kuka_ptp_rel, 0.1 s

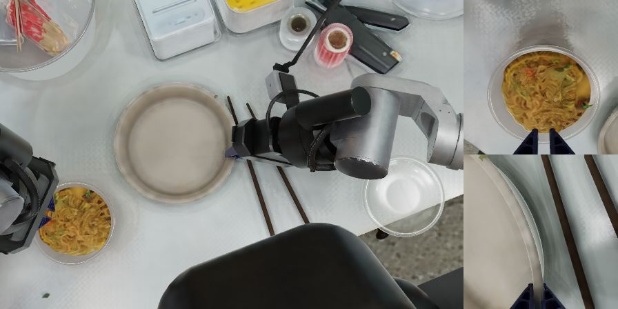R joints -25 -57 45 -118 -57 46 -14, 315 -77 24, 30 54 -79, -33 -71 -61, 7. L joints -65 70 -53 -119 86 89 -22, 309 196 143, 0 0 -100, 73 -68 0, 11. Camera 137 -8 1063, 17 -6 -98, -36 -93 0

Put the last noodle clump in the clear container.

R: PTP_REL {A1 -0.02, A2 0.01, A3 -0.04, A4 -0.10, A5 0.17, A6 0.16, A7 0.41}
R: GRIP(22.0)
L: GRIP(0.0)
